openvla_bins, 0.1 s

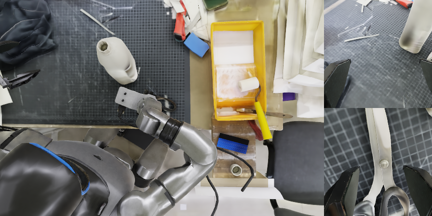R -60 -20 705, -19 -14 97, 34 -94 -7, 49. L -330 -120 510, 65 -49 58, 63 78 -6, 82. Camera 698, -5 0 -100

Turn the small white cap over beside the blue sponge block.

131 130 118 128 129 128 157 128 128 128 128 128 128 255
